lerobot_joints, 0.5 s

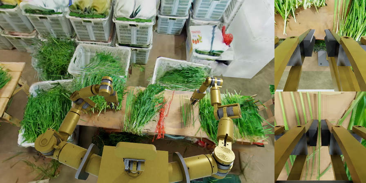R joints -25 53 59 -29 42 90 -4, 598 -500 41, 0 0 -100, 0 -100 0, 6. L joints 4 84 -33 -83 -82 123 -90, 394 197 251, 0 -1 -100, 0 -100 1, 19. Camera -128 2 1420, 50 2 -86, 8 -100 3
{"right_j1.pos": -25.5, "right_j2.pos": 52.9, "right_j3.pos": 59.4, "right_j4.pos": -28.9, "right_j5.pos": 41.6, "right_j6.pos": 90.4, "right_j7.pos": -4.0, "right_grip.pos": 6, "left_j1.pos": 3.6, "left_j2.pos": 84.5, "left_j3.pos": -33.2, "left_j4.pos": -83.2, "left_j5.pos": -81.6, "left_j6.pos": 122.9, "left_j7.pos": -89.6, "left_grip.pos": 20}

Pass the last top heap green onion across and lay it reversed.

{"right_j1.pos": -27.0, "right_j2.pos": 53.4, "right_j3.pos": 62.6, "right_j4.pos": -28.7, "right_j5.pos": 39.1, "right_j6.pos": 89.9, "right_j7.pos": -4.9, "right_grip.pos": 1, "left_j1.pos": 2.8, "left_j2.pos": 83.9, "left_j3.pos": -31.8, "left_j4.pos": -83.2, "left_j5.pos": -82.8, "left_j6.pos": 121.8, "left_j7.pos": -89.8, "left_grip.pos": 21}
